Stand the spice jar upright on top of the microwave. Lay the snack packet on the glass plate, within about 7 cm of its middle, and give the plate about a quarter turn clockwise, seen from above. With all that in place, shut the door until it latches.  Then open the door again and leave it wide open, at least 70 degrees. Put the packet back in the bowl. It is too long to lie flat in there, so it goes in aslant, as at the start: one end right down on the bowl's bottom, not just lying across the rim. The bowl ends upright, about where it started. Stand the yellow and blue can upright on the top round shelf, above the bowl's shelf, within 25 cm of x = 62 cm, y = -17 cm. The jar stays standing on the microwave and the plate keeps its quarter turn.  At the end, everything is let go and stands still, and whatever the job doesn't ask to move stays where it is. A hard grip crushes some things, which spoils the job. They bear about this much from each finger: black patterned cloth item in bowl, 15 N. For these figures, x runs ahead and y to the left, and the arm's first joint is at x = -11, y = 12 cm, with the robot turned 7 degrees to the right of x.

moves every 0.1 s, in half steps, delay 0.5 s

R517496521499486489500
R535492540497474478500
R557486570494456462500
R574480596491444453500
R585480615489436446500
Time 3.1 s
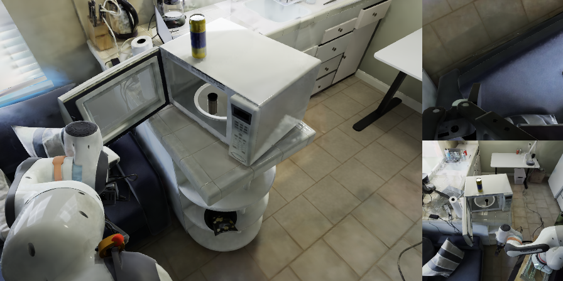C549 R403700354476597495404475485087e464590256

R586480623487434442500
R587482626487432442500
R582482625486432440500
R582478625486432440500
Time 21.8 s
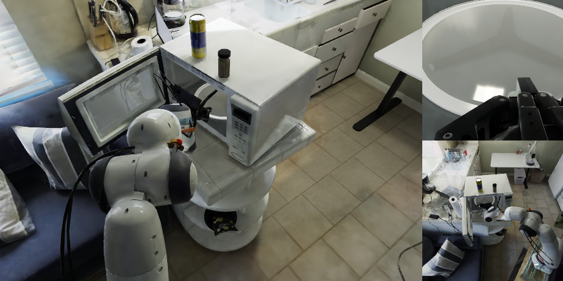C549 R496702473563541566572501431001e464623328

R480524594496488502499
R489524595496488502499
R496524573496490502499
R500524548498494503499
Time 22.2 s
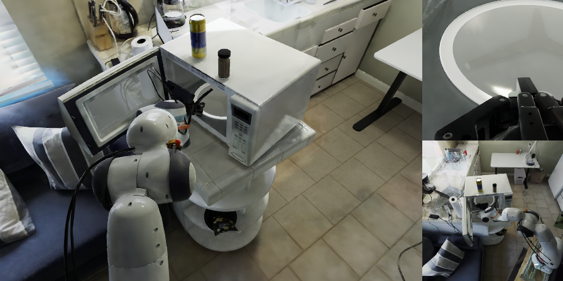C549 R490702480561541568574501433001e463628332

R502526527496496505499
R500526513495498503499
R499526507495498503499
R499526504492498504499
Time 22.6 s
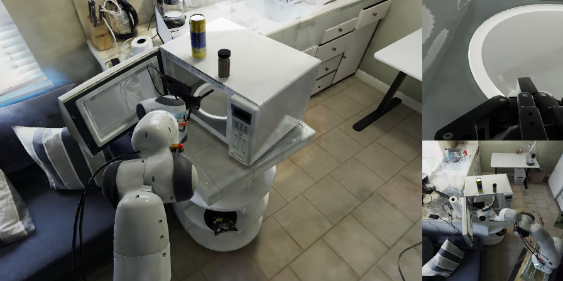C549 R486702492558541571577500437001e463638337

R499526502495498503499
R498526499495500503499
R498526499495500503499
R498526496495500503499
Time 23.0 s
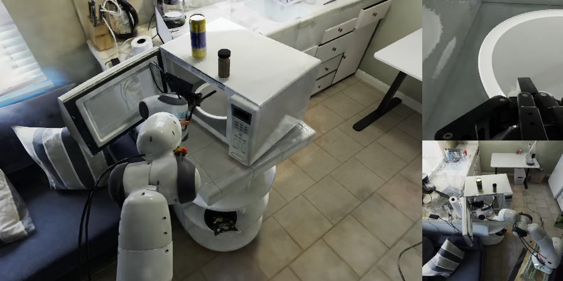C549 R487702496557540572579500438001e465644339

R498526496495500503499
R495496493495500503499
R493466492495500503499
R472454465495500503499
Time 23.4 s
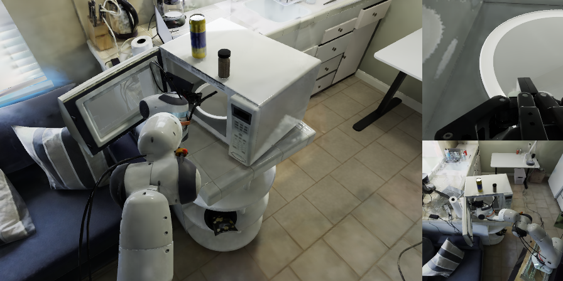C549 R487702497556540572579500438001e465645340

R453440437
R423442394
R401446357
R397456323
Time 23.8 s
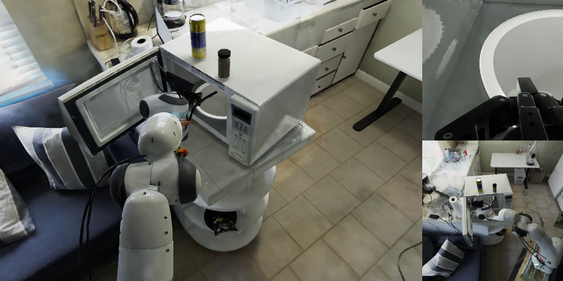C549 R487702497556540572579500438001e465644339

R406464299500506500499
R429478282503510502514
R448490274507512508512
R467500270509514512520
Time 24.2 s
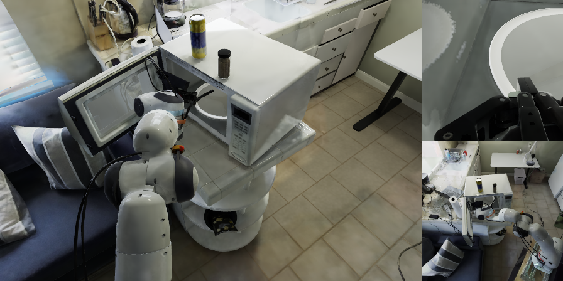C549 R479699493554543573580502440001e462637336

R475506272510514513511
R478508275512514514521
R476506278513514515512
R481522287515514514519
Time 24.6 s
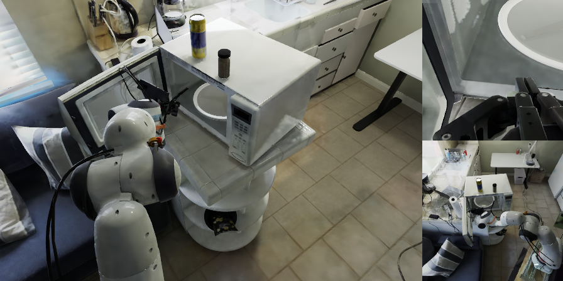C549 R461699472553545572579503439009e455619324

R488536298516512512511
R507568325514508508511
R523592350513506505505
R539614386512504501500
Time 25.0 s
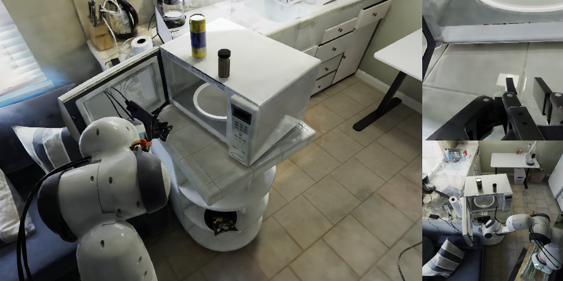C549 R454705444554548570575511435028e453606310

R546628412510502500500
R546638432510502500500
R544646443510502500500
R545652452513504503500
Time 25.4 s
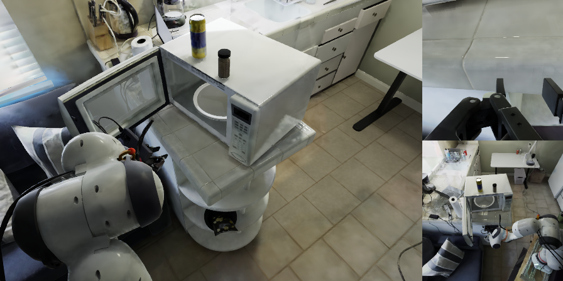C549 R450717418554550568570519431045e452601301

R545654456517508508500
R544656461520514513500
R542656466524518519500
R538658474529524525500
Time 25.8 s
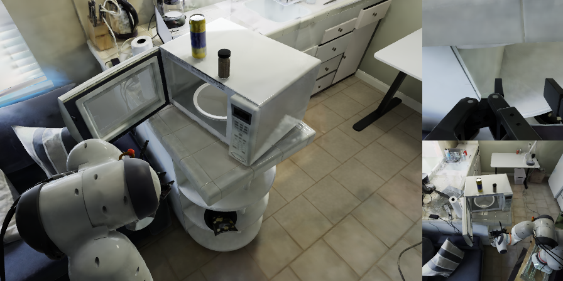C549 R457742401555551567567521429046e449606308

R539662477534528532500
R540664478536532536500
R540668478536536538500
R542668479536538541500
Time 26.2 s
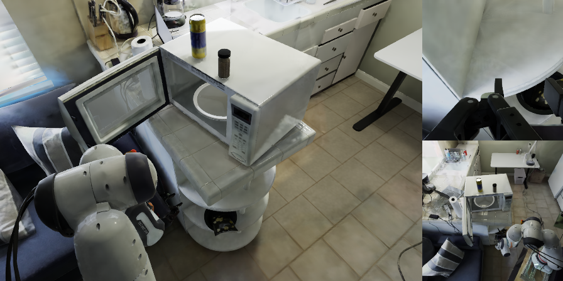C549 R463764392557551565561527426046e445618320

R540668481538538542500
R537650486534534537500
R533632490532530533500
R521582506524518521500
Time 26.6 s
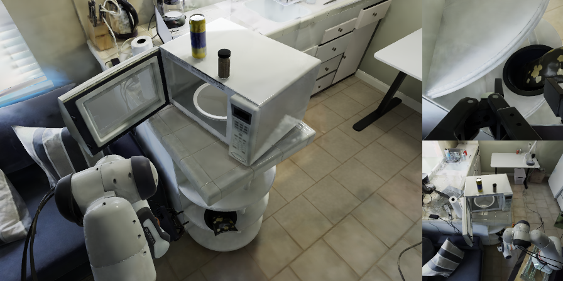C549 R470788384559552562543544421046e441637332

R508540519519508512500
R501504528513500505500
R495484532512498501500
R495478529510496500500
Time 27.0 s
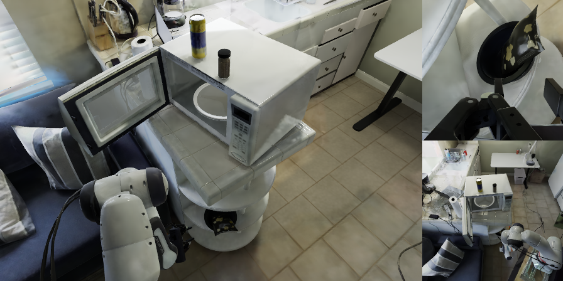C549 R476814376561556556517561422046e443658340

R497476526510496500500
R500480520507496501500
R501484511
R502486504
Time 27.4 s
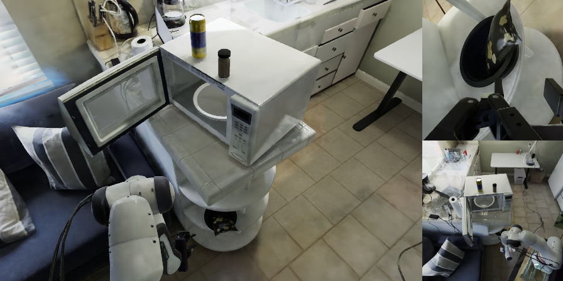C549 R478824374562557555507565425046e446669341

R501490498
R501492496
R499496494
R499498494
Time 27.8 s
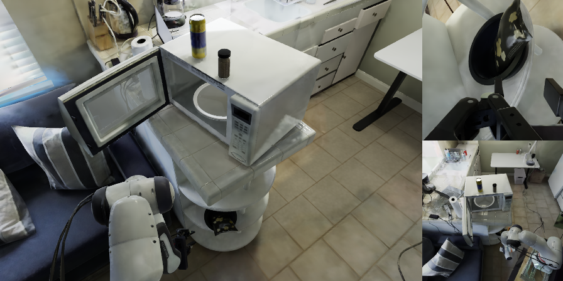C549 R478823378561554558508569428046e446669341

hold
hold
hold
hold
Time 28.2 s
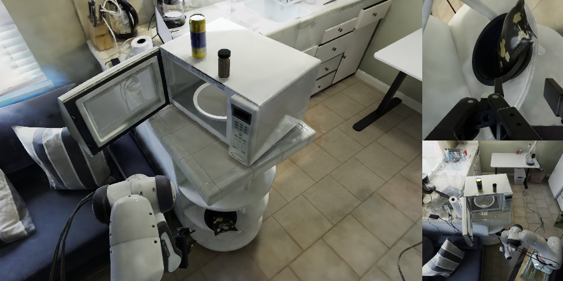C549 R478821378560554558508569428046e446667342

hold
R528516504509496507500
R556532503518490516500
R603556502530484526500
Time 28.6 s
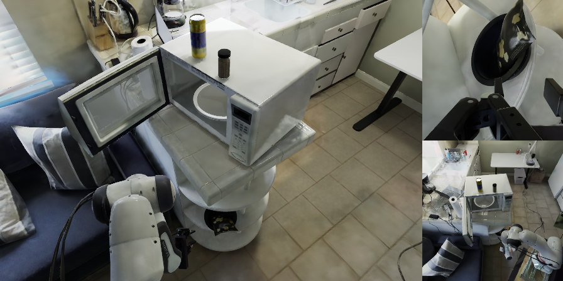C549 R478821378560555558508569428046e447667342

R639578495538482532500
R659596492544480537500
R660606491546480539500
R640606503543480536500e545684469
R621602514540480534500e530688452
R567584545528482522500
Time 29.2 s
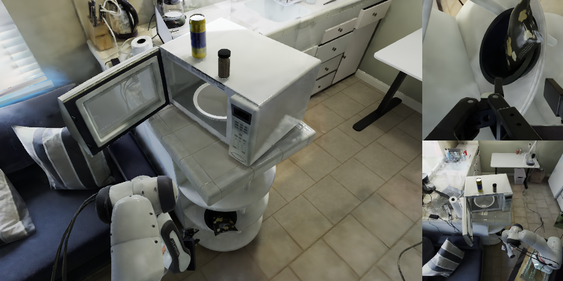C549 R487824380549552570505579438046e451673342

R520568572517484514500
R493546568511488506500e485564473
R485528554504492501500
R494520531
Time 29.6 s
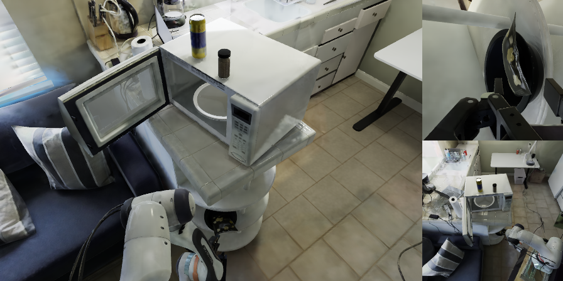C549 R509833377536544582494589455046e460688342

R500518513
R502518520
R499518530
R495516542
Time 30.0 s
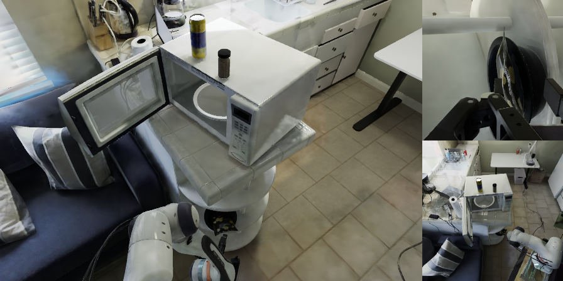C549 R515840383528537589488593465046e462702338

R493512548e476518491
R493512548e476516491
R493510548
R497510533
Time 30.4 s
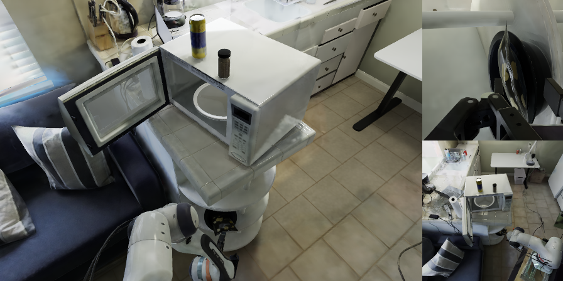C549 R514841387527537589488593465046e461703338

R502510520
R508510506
R509510502
R506498499
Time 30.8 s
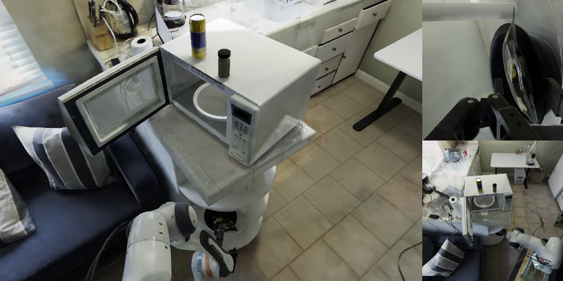C549 R512842393525538589488592464046e460703337

R502482501
R498472509
R496462515e461476505
R496468522496502502500e459474506
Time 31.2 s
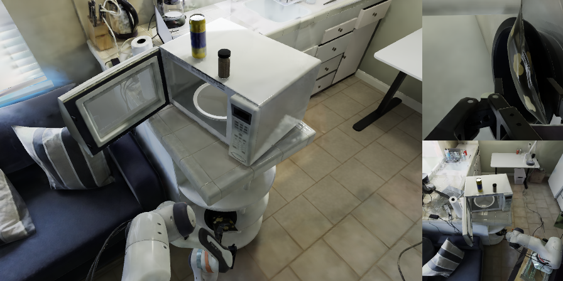C549 R511842396525538589488592464046e459703337

R491474528492502504500
R485482532489502504495
R490488535486502505495
R494492536486504505494
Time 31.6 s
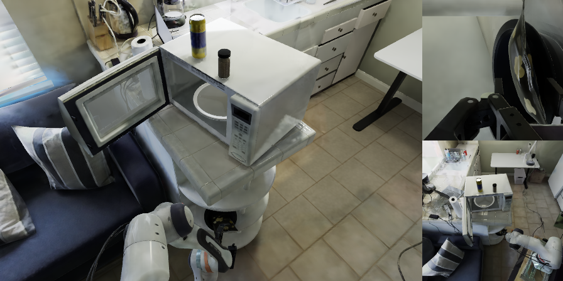C549 R512841397526537589490593464046e457704337

R496496538485502506500e497480508
R496496528489500504500e496484505
R495494516492498504500
R495494506
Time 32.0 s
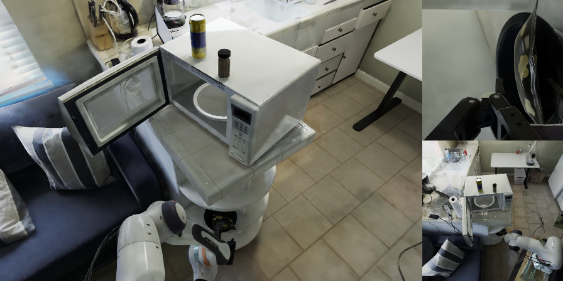C549 R510840401525541588489591460041e453702337

R496496499
R497496500
R497494500
R497494500
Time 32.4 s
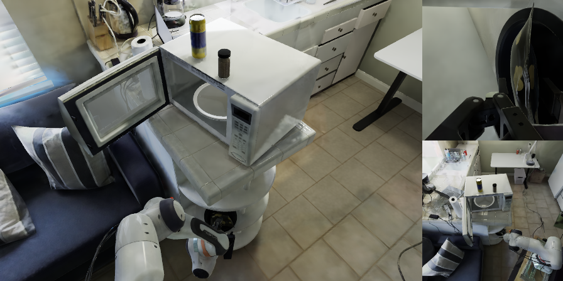C549 R510840405526546585487589456039e452701337

R500494500
R500492500
R501494498
R502496497
